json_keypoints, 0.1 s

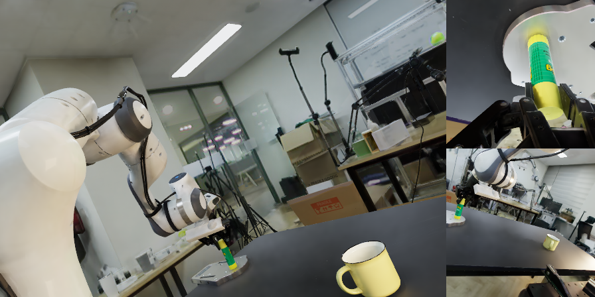R 665 474 119, 37 29 -88, -57 82 4, 30. Camera -68 -471 378, 71 70 6, 65 -62 -43
{"arm": {"points": [619.6, 438.3, 224.1, 678.6, 453.3, 117.7, 650.5, 494.2, 119.5]}}

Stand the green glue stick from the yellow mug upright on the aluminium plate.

{"arm": {"points": [622.4, 445.0, 221.8, 675.4, 470.1, 116.6, 663.7, 486.5, 116.6]}}
